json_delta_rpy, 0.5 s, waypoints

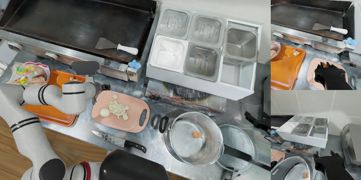R 409 -407 310, 71 22 -67, 29 -96 0, 62. L 361 256 230, 43 12 -90, 29 -96 1, 22. Camera 146 20 901, 34 11 -93, 31 -95 0

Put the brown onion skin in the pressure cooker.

{"right": {"position": {"x": 0.1, "y": 0.0, "z": 0.2}, "grip": 1.00}, "left": {"position": {"x": -25.4, "y": -199.0, "z": 15.8}, "rotation": {"roll": -1.7, "pitch": -0.3, "yaw": -33.8}, "grip": 0.25}}
